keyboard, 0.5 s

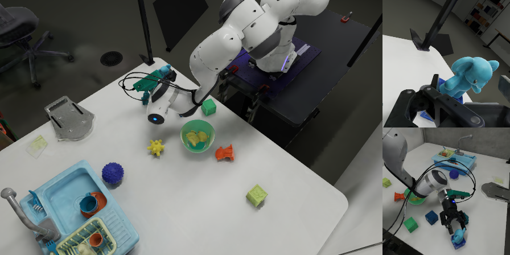R -134 885 910, 1 22 97, 83 -54 12, 88. Camera 989, 0 83 56, 100 0 0

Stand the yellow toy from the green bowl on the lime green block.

> d10 r25 s50 k8 q7 l6 x1
